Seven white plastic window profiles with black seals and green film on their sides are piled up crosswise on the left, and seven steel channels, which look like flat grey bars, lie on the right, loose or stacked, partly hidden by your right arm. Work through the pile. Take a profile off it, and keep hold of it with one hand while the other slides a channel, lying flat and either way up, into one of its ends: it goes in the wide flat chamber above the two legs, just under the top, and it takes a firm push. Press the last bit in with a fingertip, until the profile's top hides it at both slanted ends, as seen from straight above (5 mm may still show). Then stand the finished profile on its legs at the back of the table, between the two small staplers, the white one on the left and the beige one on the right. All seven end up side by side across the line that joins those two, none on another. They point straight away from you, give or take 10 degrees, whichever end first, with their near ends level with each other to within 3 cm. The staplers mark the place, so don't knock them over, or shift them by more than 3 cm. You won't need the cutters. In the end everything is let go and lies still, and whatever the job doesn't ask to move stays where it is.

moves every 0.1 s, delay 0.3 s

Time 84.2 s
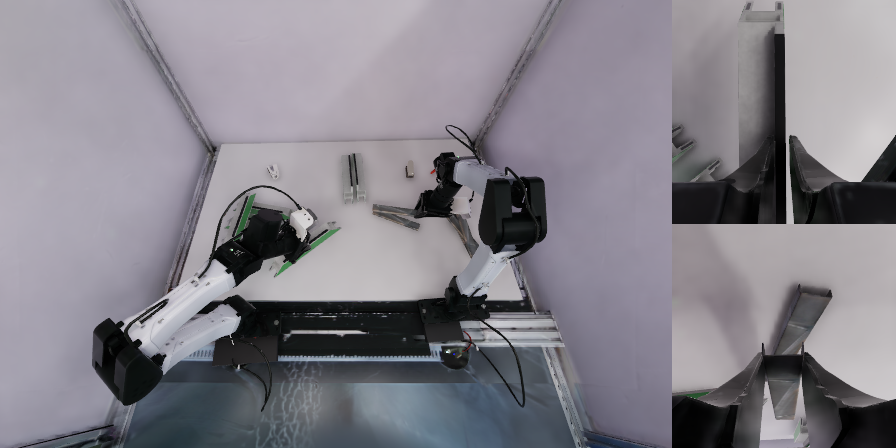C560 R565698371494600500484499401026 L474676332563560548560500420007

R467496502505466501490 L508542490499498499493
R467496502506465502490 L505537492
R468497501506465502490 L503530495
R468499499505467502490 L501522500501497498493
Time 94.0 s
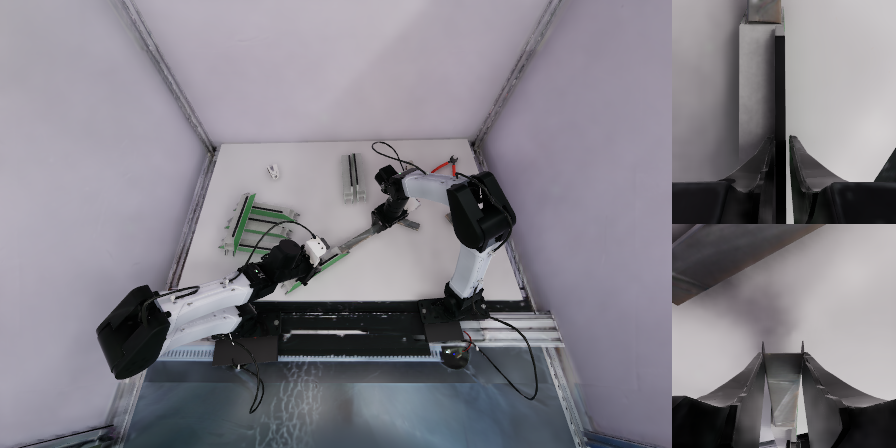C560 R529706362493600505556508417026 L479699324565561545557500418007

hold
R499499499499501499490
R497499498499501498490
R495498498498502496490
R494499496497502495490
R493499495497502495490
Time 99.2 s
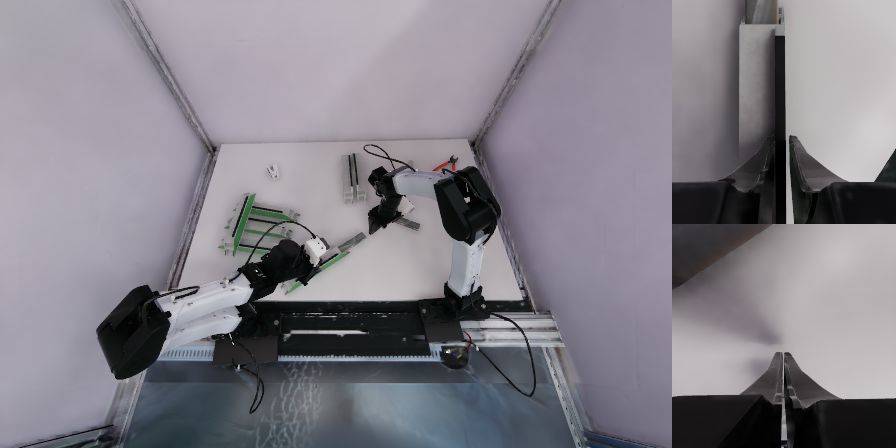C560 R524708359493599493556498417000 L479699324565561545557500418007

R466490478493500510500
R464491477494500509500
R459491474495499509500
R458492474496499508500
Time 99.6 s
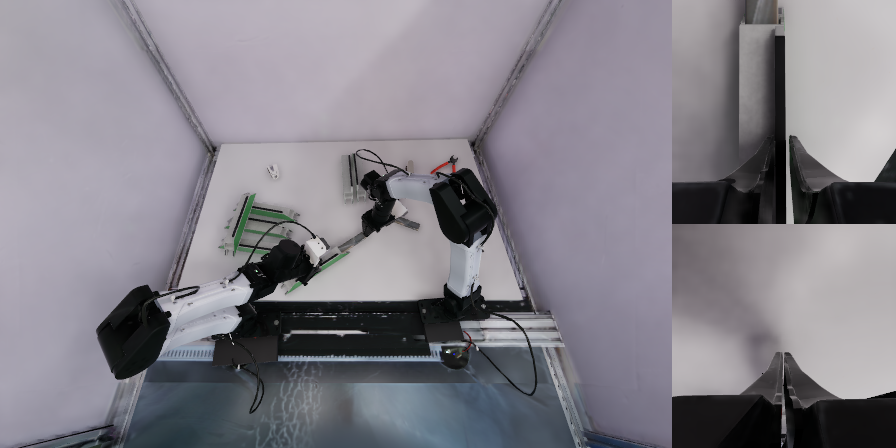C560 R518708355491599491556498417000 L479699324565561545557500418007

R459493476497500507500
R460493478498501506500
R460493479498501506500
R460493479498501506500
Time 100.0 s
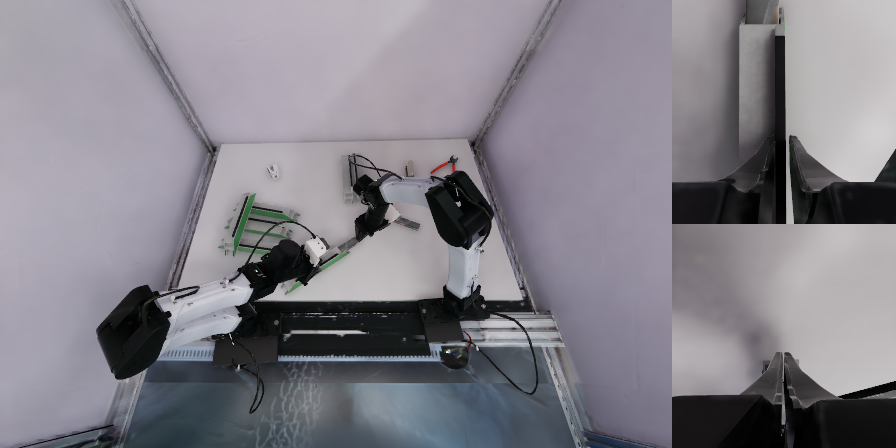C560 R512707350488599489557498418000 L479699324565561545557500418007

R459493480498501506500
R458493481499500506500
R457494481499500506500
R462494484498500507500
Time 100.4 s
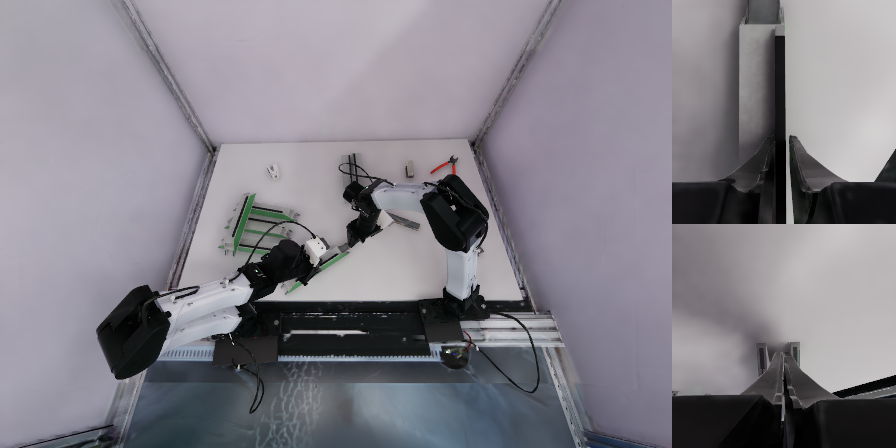C560 R505707345487599489557498418000 L479699324565561545557500418007

R467495487497500508500
R499501505501502499500
R525505520505503490500
R531503524505503490500
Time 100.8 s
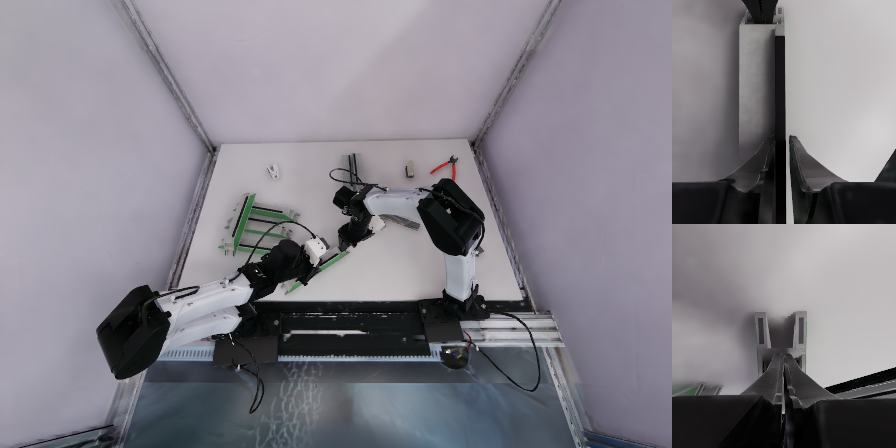C560 R498706341486598490557500418000 L479699324565561545557500418007

R532500525504502491500
R522498516503500494538
R511497506502498496538
R504497501502497498531
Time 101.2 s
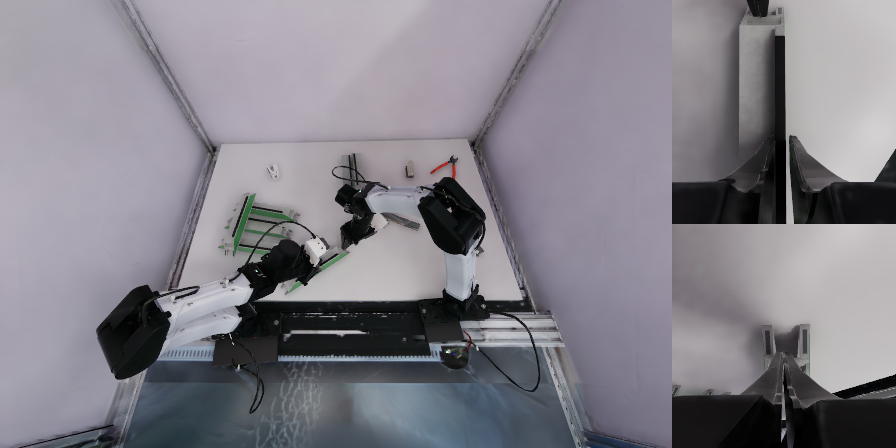C560 R502706345489599492554499416000 L479699324565561545557500418007

R502496500502498498500
R501496500502498498500
R501496500
R501496500
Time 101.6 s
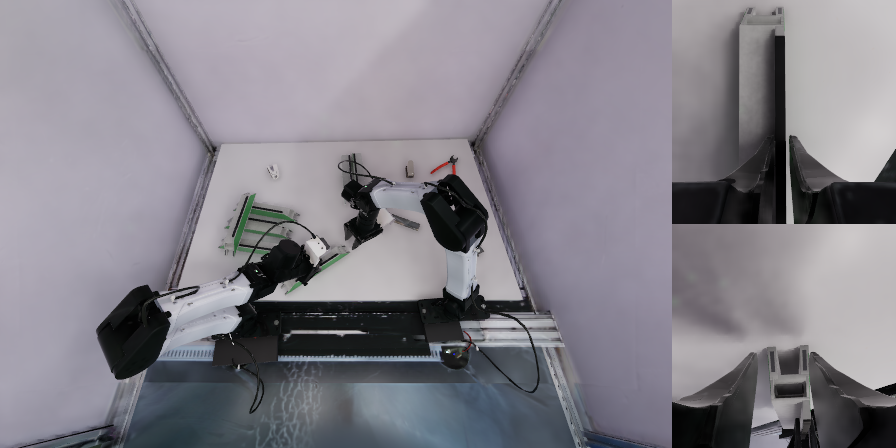C560 R506707348491599493554498416037 L479699324565561545557500418007

R499496501
R498496501
R497497501
R496498500
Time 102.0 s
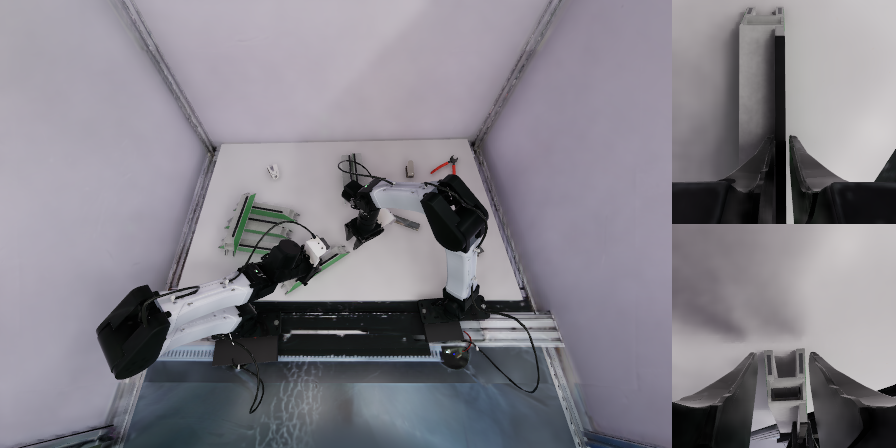C560 R507707348494600493554498416037 L479699324565561545557500418007

R496498500
R497499500
hold
hold
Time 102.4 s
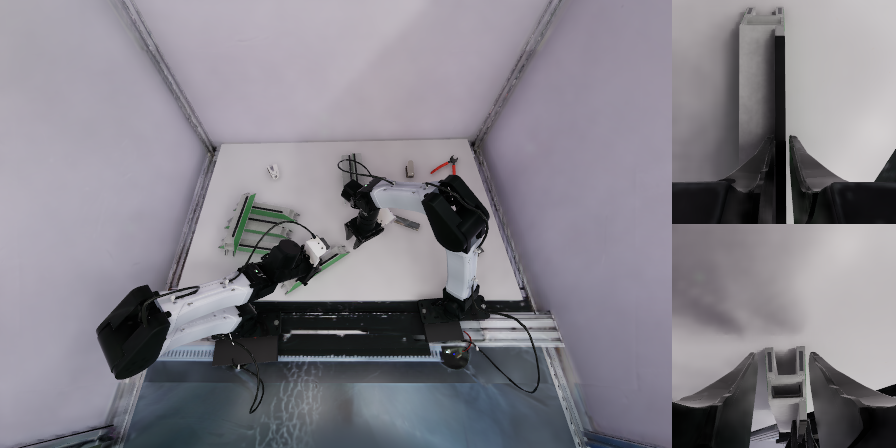C560 R507706348494600494555499417037 L479699324565561545557500418007

hold
R498499497498500502462
R496498493496500503462
R490498489496500503476
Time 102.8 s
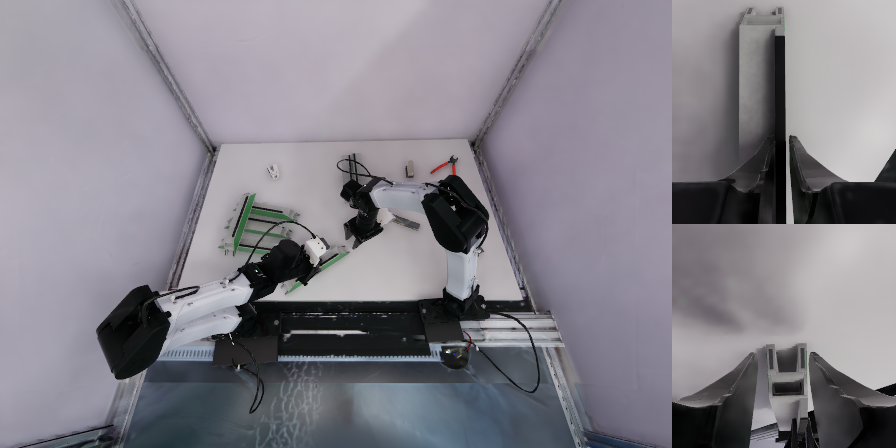C560 R507706348494600494555499417037 L479699324565561545557500418007

R485499486497500503500
R479497483496499506500
R475495483495500508500
R472493485495501511500
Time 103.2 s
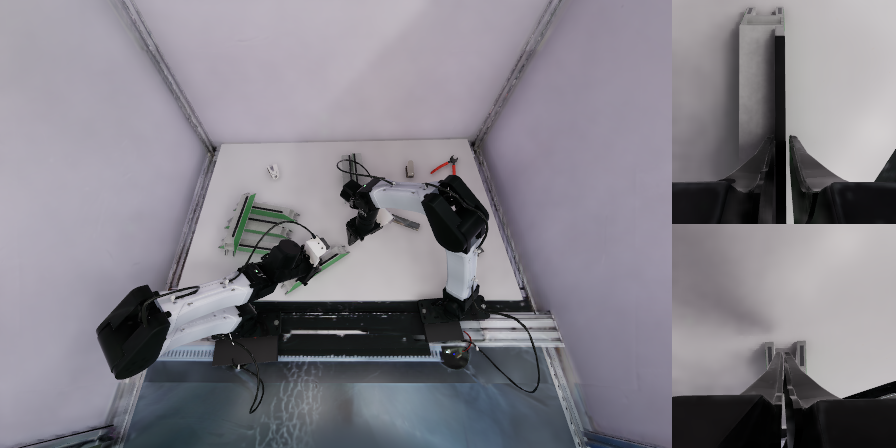C560 R506706347493600494556499417000 L479699324565561545557500418007

R470492486494501512500
R468490486494501513500
R467489485494500514500
R462488483496500515500
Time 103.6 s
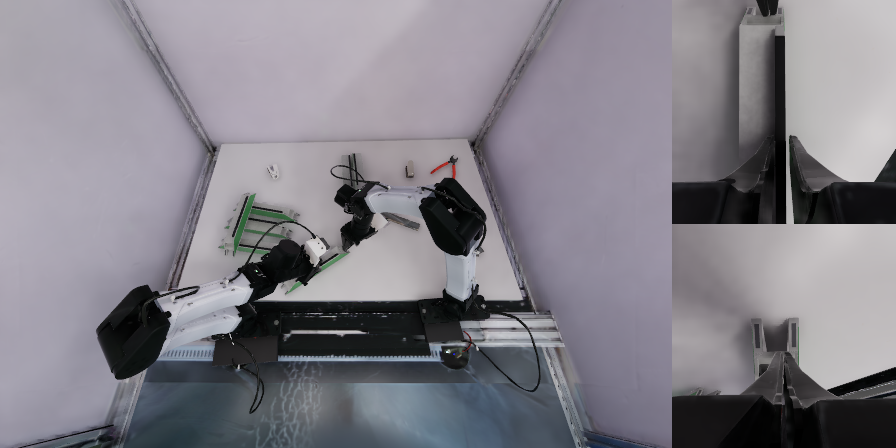C560 R501705342489599490558498419000 L479699324565561545557500418007

R453486478496498517500
R450484476495497519500
R446481474493496523500
R444478472491495525500
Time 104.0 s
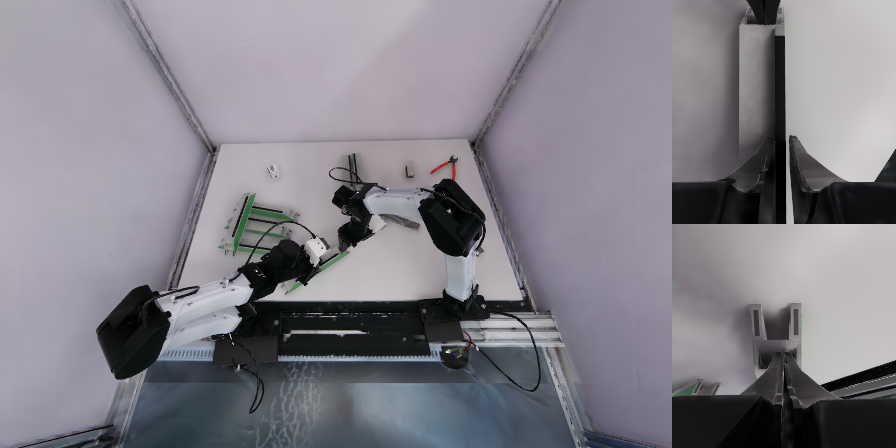C560 R499704341488599490557499418000 L479699324565561545557500418007

R443475471490494527500 L502498501
R441474470489493528500 L502498501
R440473469489493529500 L502498502
R478483492494497514500 L502498502
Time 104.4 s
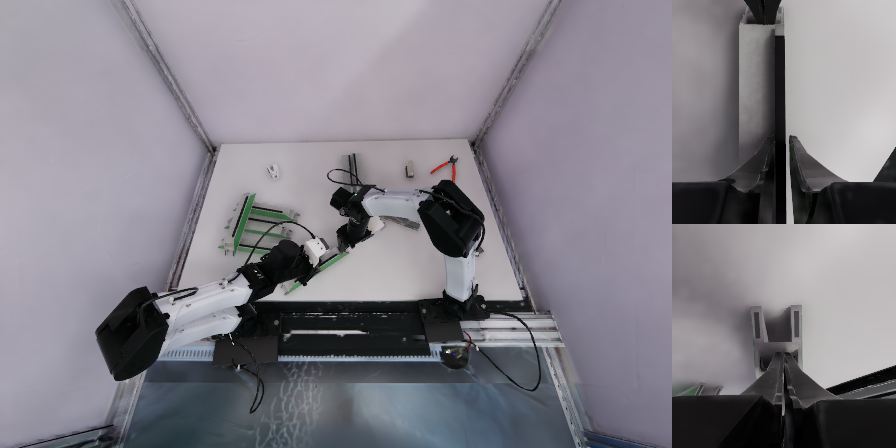C560 R498705340489599492556499417000 L479699324564562545557500418007

R517493515500501500500 L503498502
R522477517500501498500 L503492501
R526460518500502497500 L503486501
R518454512499502498500 L502480501
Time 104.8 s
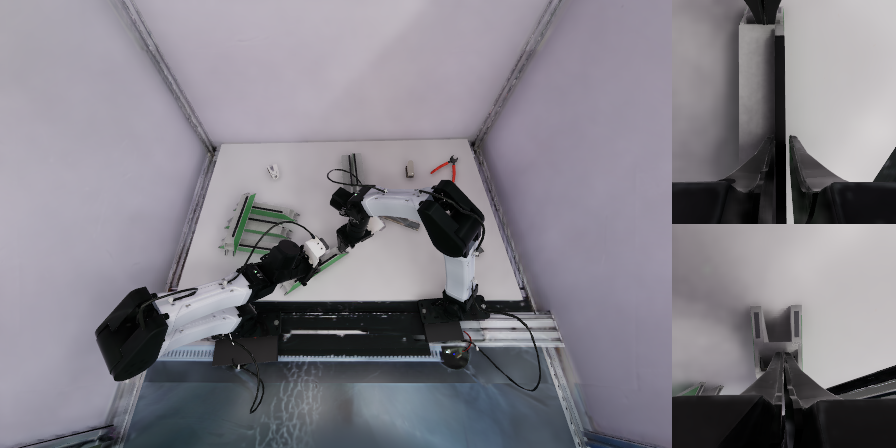C560 R498705341488599492557500418000 L479699324564562545557500418007

R510456501 L502477501
R508476494497500497500 L503478502
R509493493496500496500 L506478505
R509503495496500496500 L507479507503500497493
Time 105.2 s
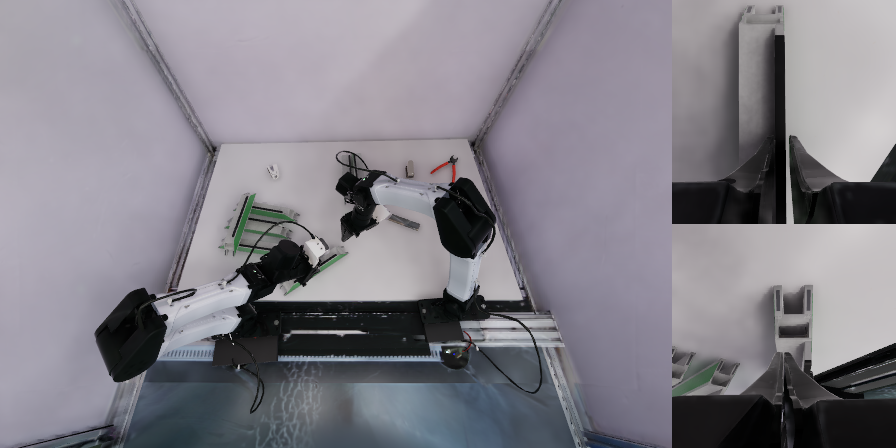C560 R501692346486599494555503417000 L478699323564563544557500418007

R506504497497500497500 L508479508503500496493
R504504499 L509479508504500496493
R502504500 L509479508504500496493
R502504501 L509481507504500495493
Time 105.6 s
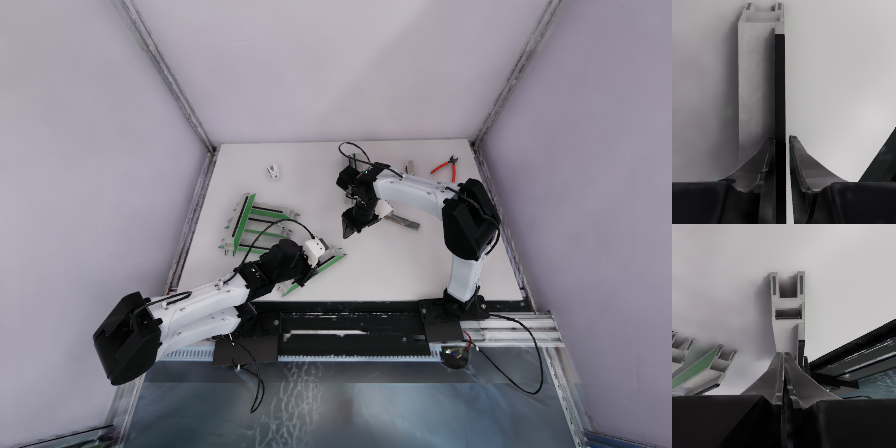C560 R502687345488599493555501417000 L477699322562566543557499418007

R501504501 L509482508505500495493
R501504501 L509483509505500494493
R500504500 L509484509505500495493
R500504500 L509486508505500495493
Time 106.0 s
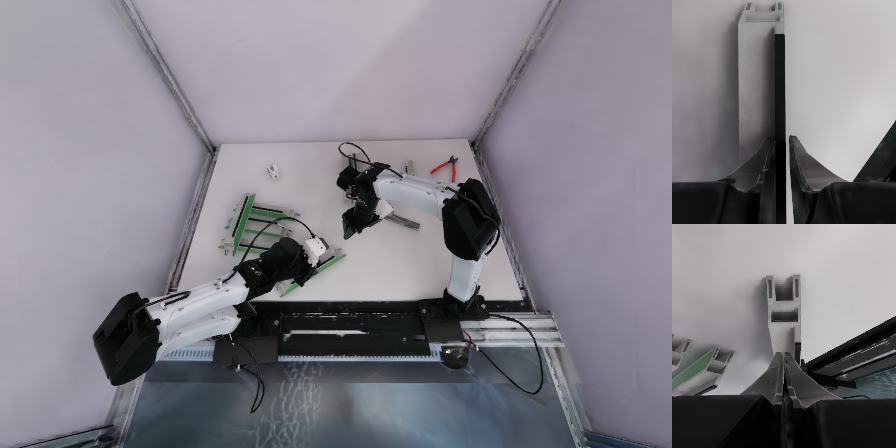C560 R502687344489599492556500417000 L477698322561567542557499418007

R500504500 L507490506504500496493
R500503501 L505494504503500497493
L503496503
L502498502
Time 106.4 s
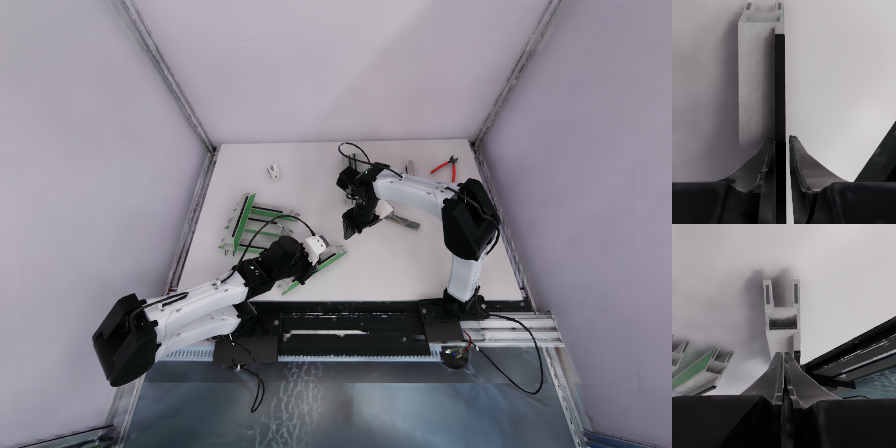C560 R502688344489599492556499417000 L478695323562565543557499418007

hold
hold
hold
hold
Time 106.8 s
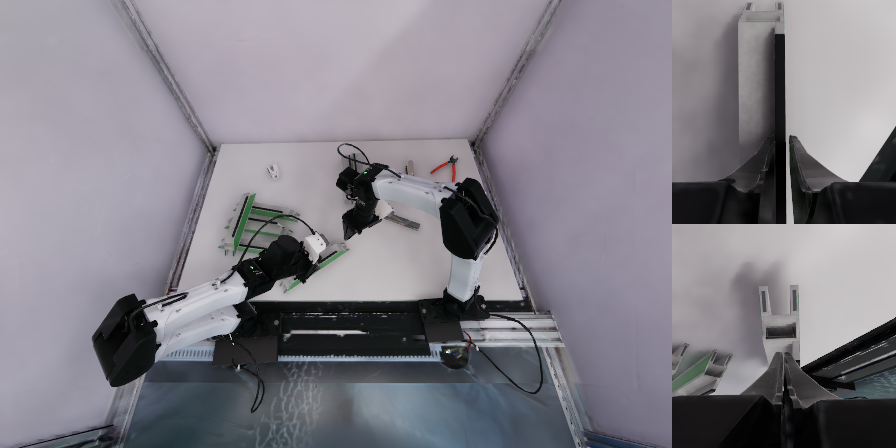C560 R503689344490599491556498417000 L479694324564562545557500418007

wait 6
R514500509
R528500518500502501500
R547503526500509500540 L499487507
R560506526500515499540 L499473514
R561506518500521499540 L500465527500496500493
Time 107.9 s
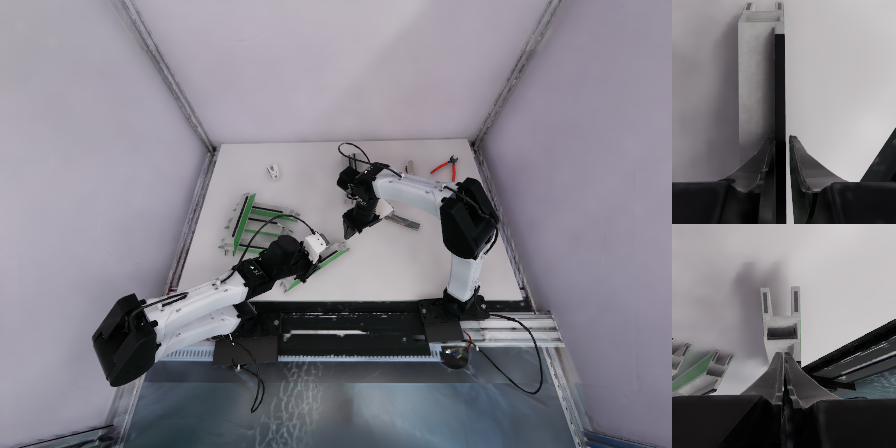C560 R504689346489599491555499417000 L479694324564562545557500418007

R555504515502525500511 L500467536499493500493
R551505514503527499506 L501485544497488502493
R549507514503530498500 L501499549496484503493
R550509516503532498500 L502504559496479502493
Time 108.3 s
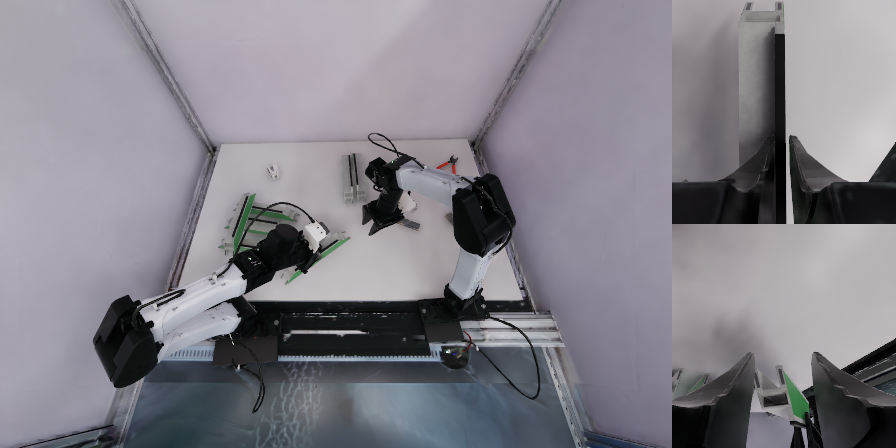C560 R523692354490599490539495408044 L480684331563560549561501421007

R552511517503533497500 L503500570499473500493
R553511517503533497500 L504492580502469498493
R552511517503533496500 L505487585504467496493
R550510515503531496500 L504487586504466496493
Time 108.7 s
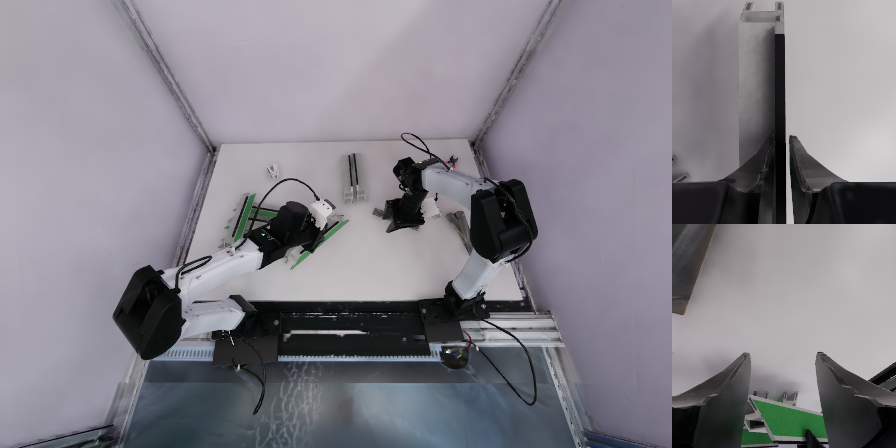C560 R539694359489599494511495401047 L482684346553565554571500430007

R547509514503530496500 L501490586503465497493
R536511511503524497500 L499492583502465498493
R527513508503519497500 L496495579501465499493
R514510503502511498500 L492498572499466500493
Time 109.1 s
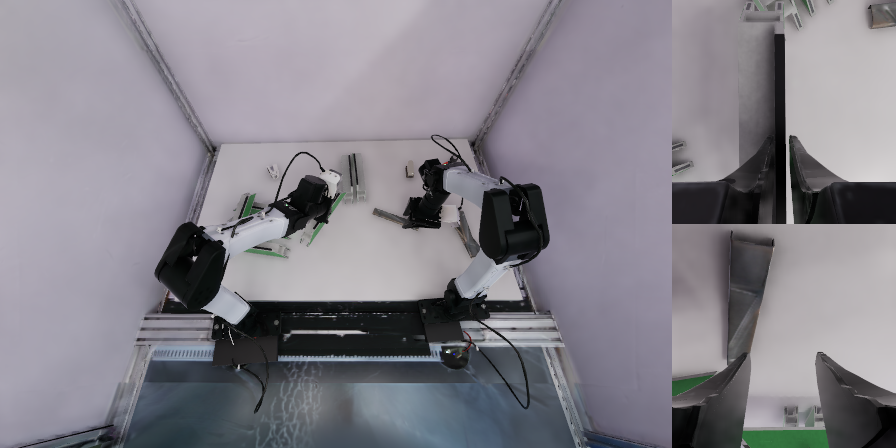C560 R557698364490600498475495403047 L488682375534564569589501455007

R507507500501507498500 L489501566498466501493
R504504499501504498500 L486507556497470501493
R503504497500503498500 L485512548496474502493
R503504496500503498500 L483523536495480503493
